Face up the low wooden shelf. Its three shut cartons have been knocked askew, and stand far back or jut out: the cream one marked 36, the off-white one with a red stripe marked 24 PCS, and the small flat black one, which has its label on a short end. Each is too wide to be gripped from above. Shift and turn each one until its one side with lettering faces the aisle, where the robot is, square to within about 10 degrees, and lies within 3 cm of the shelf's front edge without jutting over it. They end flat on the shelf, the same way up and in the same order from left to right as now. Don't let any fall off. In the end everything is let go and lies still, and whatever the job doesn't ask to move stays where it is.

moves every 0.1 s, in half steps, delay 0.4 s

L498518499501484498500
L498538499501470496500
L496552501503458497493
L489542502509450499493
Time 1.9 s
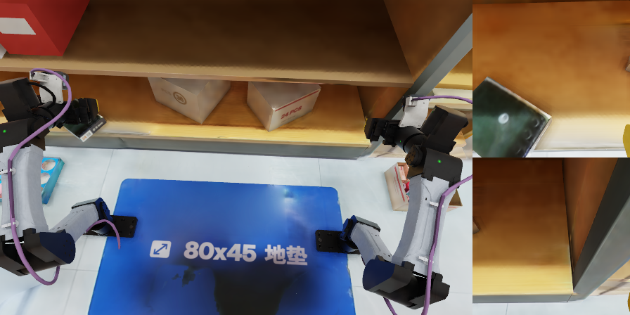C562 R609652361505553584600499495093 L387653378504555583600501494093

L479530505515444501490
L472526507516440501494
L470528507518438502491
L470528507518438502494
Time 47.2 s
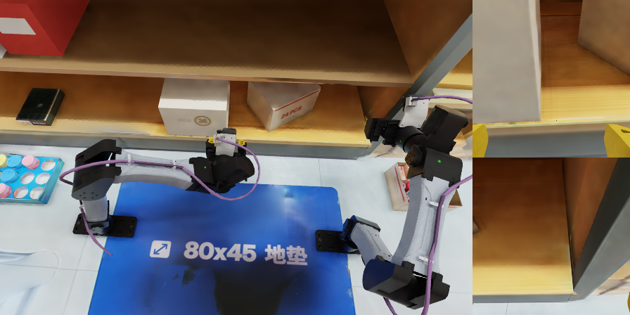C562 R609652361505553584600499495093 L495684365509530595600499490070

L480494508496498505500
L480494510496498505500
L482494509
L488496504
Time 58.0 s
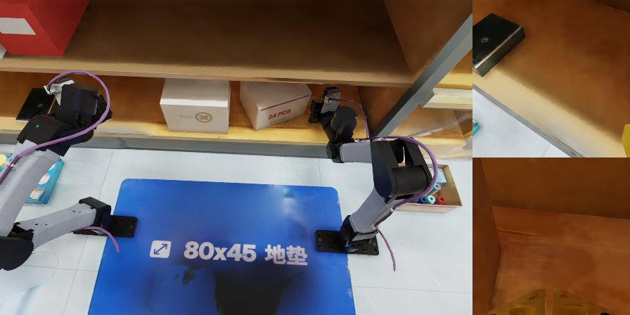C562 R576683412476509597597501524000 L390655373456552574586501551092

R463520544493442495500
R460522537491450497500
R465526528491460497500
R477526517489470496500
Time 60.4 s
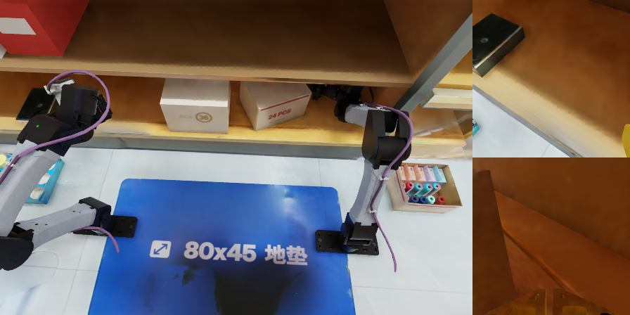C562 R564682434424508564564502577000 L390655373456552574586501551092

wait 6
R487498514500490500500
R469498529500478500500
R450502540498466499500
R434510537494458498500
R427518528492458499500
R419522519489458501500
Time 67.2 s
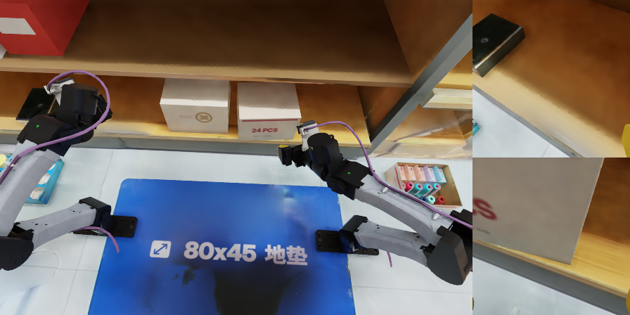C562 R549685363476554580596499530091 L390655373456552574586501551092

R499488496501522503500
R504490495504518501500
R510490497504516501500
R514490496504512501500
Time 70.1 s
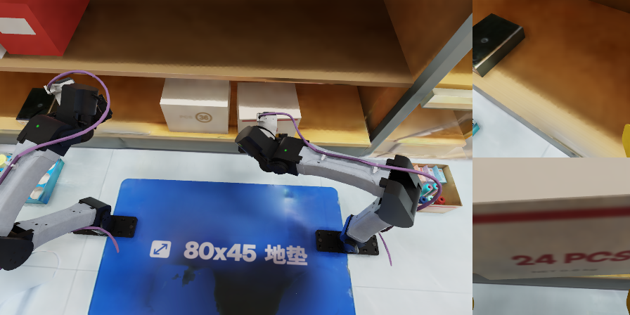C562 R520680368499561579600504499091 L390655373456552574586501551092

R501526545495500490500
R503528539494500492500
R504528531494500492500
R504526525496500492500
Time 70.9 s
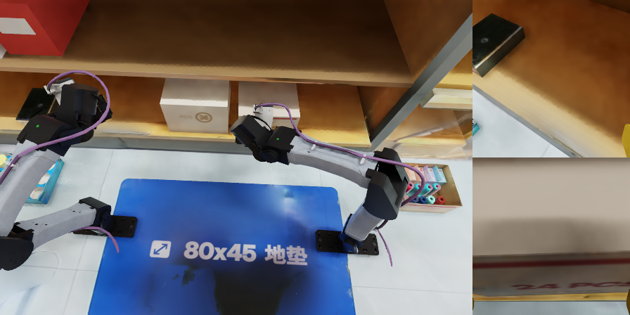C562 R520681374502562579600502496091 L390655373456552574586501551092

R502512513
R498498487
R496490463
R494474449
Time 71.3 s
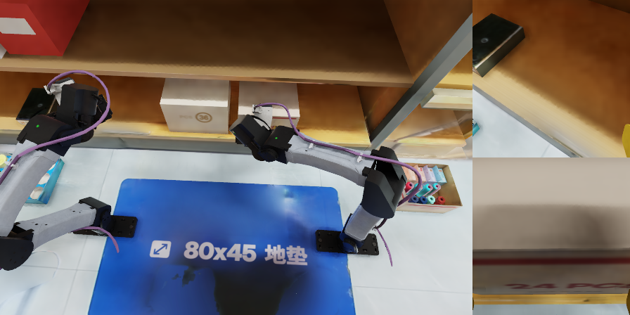C562 R521684376504563578600499495091 L390655373456552574586501551092

R499458442500502500500
R502436429498502499500
R509416425
R517412421496504499500
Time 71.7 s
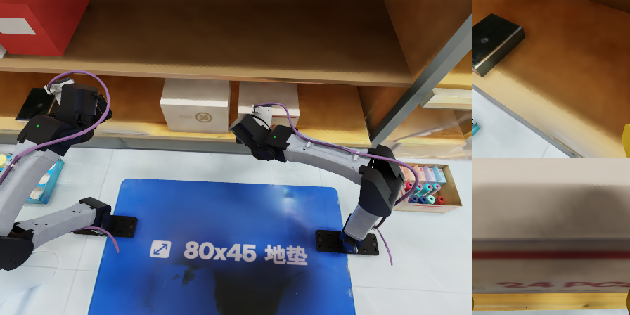C562 R520684375504563578600499495091 L390655373456552574586501551092

R524414419495506496500
R529420423495506496500
R534430427496506494500
R537458443496506492500
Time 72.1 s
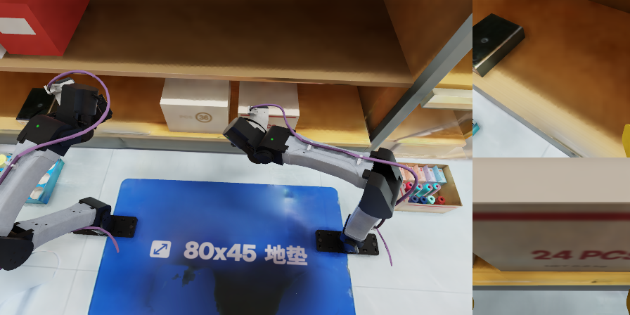C562 R516675367502564577600501496091 L390655373456552574586501551092

R536474457497504490500
R535486468499504491500
R529484472500502494500
R524482474
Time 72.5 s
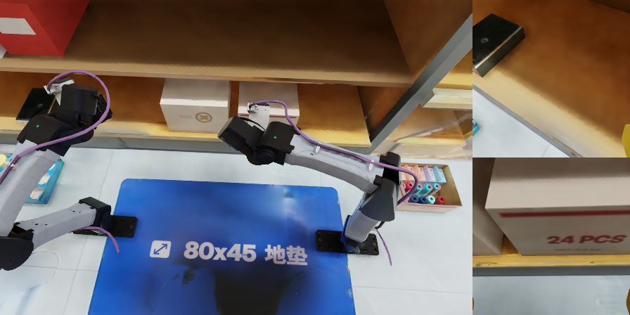C562 R515666361502565576600503495091 L390655373456552574586501551092

R524482474
R521482477
R520484486
R513494492
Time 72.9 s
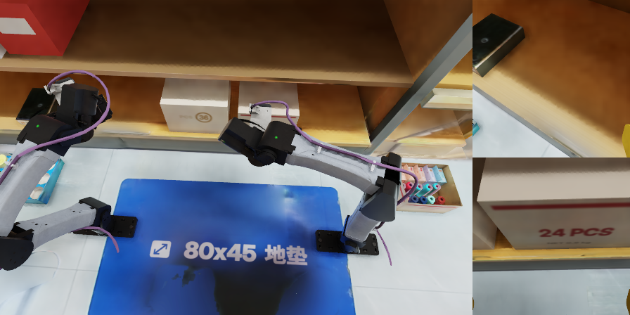C562 R517666359504566575600501494091 L390655373456552574586501551092

R507504498
R501508498
R498508499
R498508499
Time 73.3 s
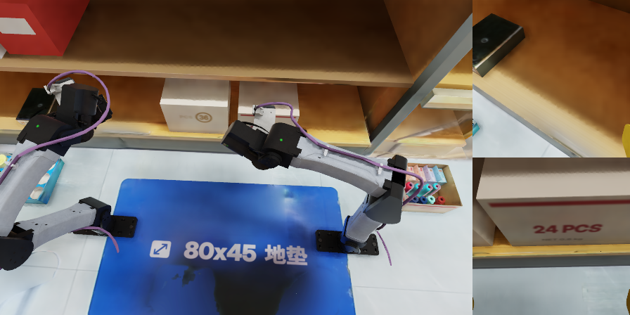C562 R519663357504565576600501493091 L390655373456552574586501551092

R497508501
R497506501
R498506499
R498506499
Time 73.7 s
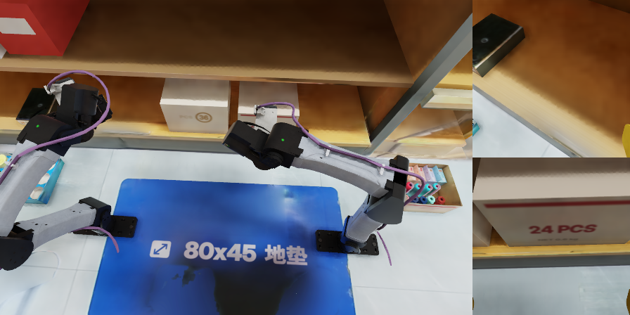C562 R520663357505565576600500493091 L390655373456552574586501551092

R498506499
R497506501
R497506501
R497506501
R498504499
R498504499
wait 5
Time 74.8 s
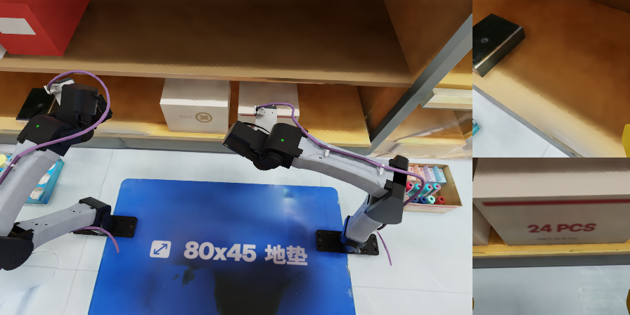C562 R520663357505565576600500493091 L390655373456552574586501551092

hold
hold
hold
hold
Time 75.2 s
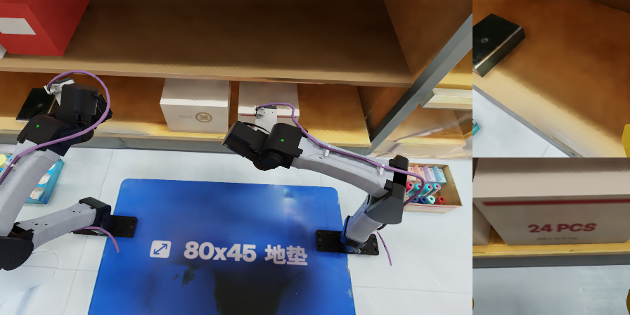C562 R520663357505565576600500493091 L390655373456552574586501551092

hold
hold
hold
hold
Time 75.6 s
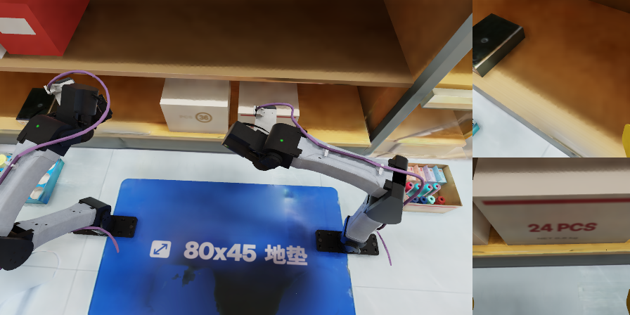C562 R520664357505565576600500493091 L390655373456552574586501551092

done
